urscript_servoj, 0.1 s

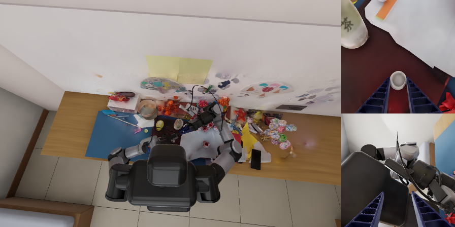R joints -46 -50 28 -74 -147 103 -117, 275 -96 299, -47 88 0, 40 22 -89, 51. L joints -29 27 -53 -126 25 81 77, 260 -46 41, 26 -47 -84, -88 -48 0, 31. Camera 66 -43 1244, 34 2 -94, 2 -100 -1
servoj([-0.7976, -0.8758, 0.4913, -1.2860, -2.5667, 1.7908, -2.0469]) # right
rq_move(130) # right
servoj([-0.5008, 0.4798, -0.9182, -2.2022, 0.4403, 1.4162, 1.3454]) # left
rq_move(178) # left

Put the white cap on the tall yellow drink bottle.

servoj([-0.4788, 0.5349, -0.8765, -2.3463, 0.4416, 1.4004, 1.3536]) # left
rq_move(196) # left
